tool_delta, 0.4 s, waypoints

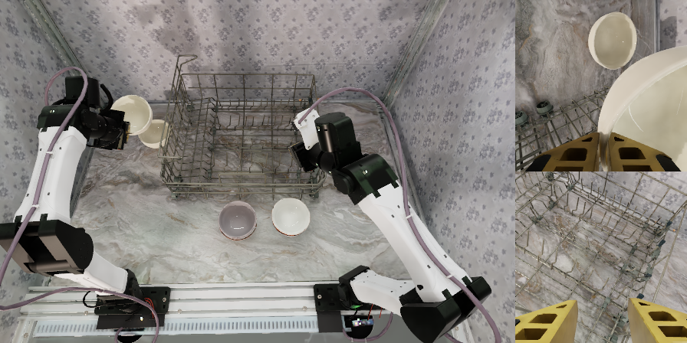R 110 595 435, -28 61 74, 87 -16 46, 34. L -369 643 510, 4 85 53, 17 -53 83, 3. Camera 902, -1 86 51, 100 1 0

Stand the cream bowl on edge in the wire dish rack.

R515491490500501489499 L466519427471507518497
